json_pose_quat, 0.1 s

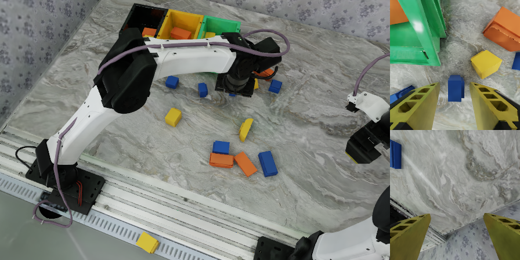R 296 -373 129, 0 0 -100, 82 -58 0, 92. L 413 -28 24, 37 7 -93, 14 -99 -2, 49. Camera -73 -84 704, 41 15 -90, 34 -94 0
{"right": {"position": [0.296, -0.373, 0.129], "rotation": [0.000, 0.888, 0.460, -0.002], "gripper": 0.092}, "left": {"position": [0.413, -0.028, 0.024], "rotation": [0.025, -0.979, -0.067, -0.189], "gripper": 0.049}}

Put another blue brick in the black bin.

{"right": {"position": [0.297, -0.373, 0.129], "gripper": 0.093}, "left": {"position": [0.413, -0.031, 0.026], "rotation": [0.018, -0.979, -0.070, -0.189], "gripper": 0.050}}
